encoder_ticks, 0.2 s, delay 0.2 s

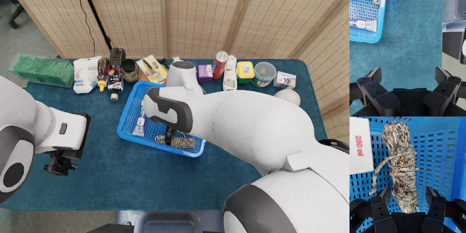R joints 10 32 14 -112 9 122 74, 455 14 59, -43 10 -90, -88 17 44, 56. L joints 0 -41 0 -154 0 113 45, 329 250 314, 0 1 -100, -100 0 0, 85. Camera 231 -21 843, 37 3 -93, 7 -100 0
2166,2413,2212,775,2152,3434,2893,56,2045,1586,2046,296,2050,3337,2556,85

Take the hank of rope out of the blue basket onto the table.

2180,2453,2202,781,2119,3478,2887,44,2045,1586,2046,296,2050,3337,2556,85
